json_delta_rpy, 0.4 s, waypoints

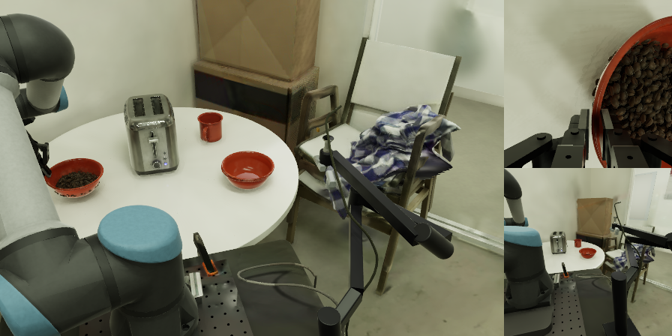R 685 247 86, -6 -38 -92, -16 -91 38, 8. Camera -537 -5 834, 79 -25 -55, -30 -95 1

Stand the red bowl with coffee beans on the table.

{"arm": {"position": {"x": -0.9, "y": 0.5, "z": -15.0}, "rotation": {"roll": 0.0, "pitch": 0.3, "yaw": 0.0}, "grip": 0.00}}
